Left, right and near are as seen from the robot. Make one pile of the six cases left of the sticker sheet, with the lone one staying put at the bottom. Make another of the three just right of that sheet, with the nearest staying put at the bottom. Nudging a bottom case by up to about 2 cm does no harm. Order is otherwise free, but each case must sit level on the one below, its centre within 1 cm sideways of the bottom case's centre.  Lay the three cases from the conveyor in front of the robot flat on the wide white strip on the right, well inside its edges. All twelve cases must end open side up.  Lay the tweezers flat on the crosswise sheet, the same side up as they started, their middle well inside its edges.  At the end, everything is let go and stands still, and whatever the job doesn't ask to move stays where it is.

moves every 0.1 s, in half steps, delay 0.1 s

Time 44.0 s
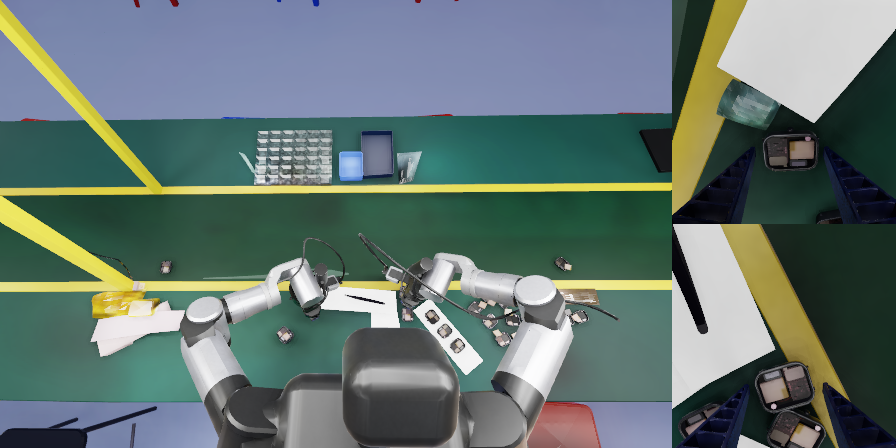C566 R550816328477596512545500589063e602703290 L468816317501600500547500412060e420723286

R499500499500500500460 L500500500500498500460
R499500499499500501460 L500500500500500500460
R500500500500500500460 L500500500500500500460
R503500503500502500460 L500500500500500500460
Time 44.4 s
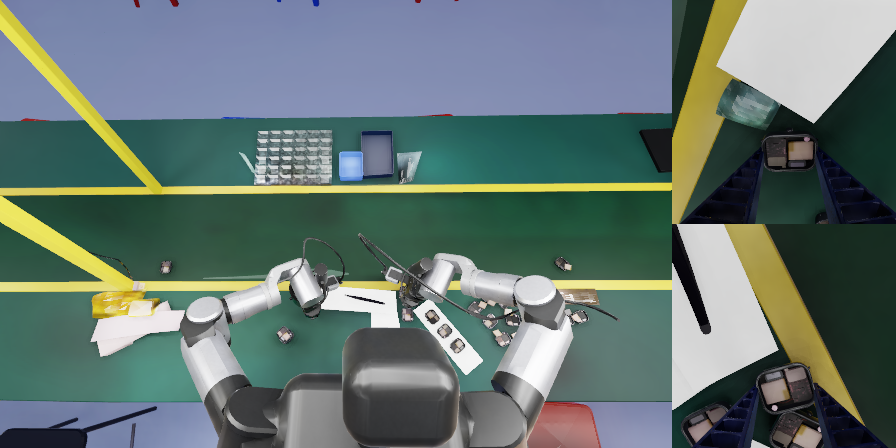C566 R550816328476596512545500589047e602703290 L468816317501600500547500412044e420723286

R500500500500500500460 L500500500500500500460
R500480500 L500480500
R500460500 L500460500
R498462493501496501490 L491448492500494500490
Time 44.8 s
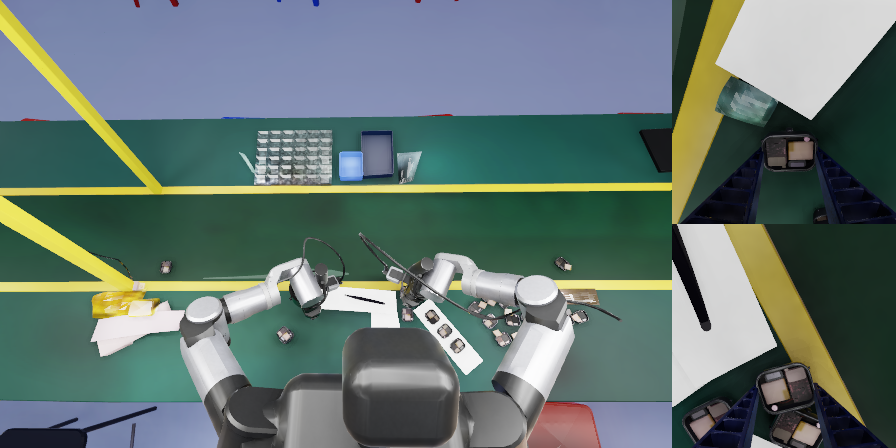C566 R550814328477597512546500589047e602702290 L468814316500600500547500412044e419722285

R497478480501494501490 L484450479500490500490
R498490470499492501490 L478454471500490500490
R498494468497492500490 L477458467500490500490
R499496466499494499490 L475460465500488500490
